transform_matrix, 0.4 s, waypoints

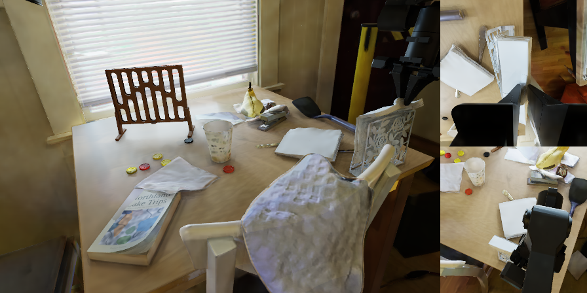R 306 -6 194, 5 23 -97, -91 40 5, 7. Camera 172 721 440, 63 -61 -48, -72 -69 -8
matrix: -0.401 -0.915 0.047 0.306 -0.886 0.400 0.234 -0.006 -0.233 0.053 -0.971 0.194; gripper: 0.007

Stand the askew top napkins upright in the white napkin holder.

matrix: -0.415 -0.910 -0.004 0.309 -0.880 0.400 0.256 -0.007 -0.231 0.110 -0.967 0.186; gripper: 0.000
